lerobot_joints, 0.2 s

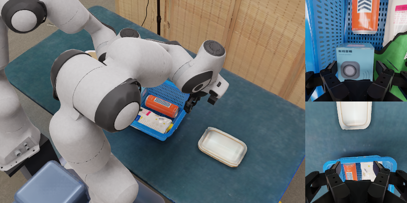R joints -9 -8 3 -144 13 136 26, 457 -278 207, 4 14 -99, -100 -6 -5, 66. L joints -15 18 -10 -135 13 155 -1, 475 22 76, 8 1 -100, -98 -17 -8, 77. Camera -243 -624 1204, 49 38 -79, 61 -79 0
{"right_j1.pos": -9.0, "right_j2.pos": -8.3, "right_j3.pos": 2.7, "right_j4.pos": -143.6, "right_j5.pos": 12.5, "right_j6.pos": 135.8, "right_j7.pos": 25.9, "right_grip.pos": 78, "left_j1.pos": -15.3, "left_j2.pos": 17.5, "left_j3.pos": -9.8, "left_j4.pos": -135.1, "left_j5.pos": 12.9, "left_j6.pos": 155.4, "left_j7.pos": -1.0, "left_grip.pos": 91}

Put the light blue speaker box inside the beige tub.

{"right_j1.pos": -9.0, "right_j2.pos": -8.3, "right_j3.pos": 2.7, "right_j4.pos": -143.6, "right_j5.pos": 12.5, "right_j6.pos": 135.8, "right_j7.pos": 25.9, "right_grip.pos": 77, "left_j1.pos": -15.9, "left_j2.pos": 18.4, "left_j3.pos": -9.3, "left_j4.pos": -134.7, "left_j5.pos": 13.7, "left_j6.pos": 156.4, "left_j7.pos": -2.0, "left_grip.pos": 91}
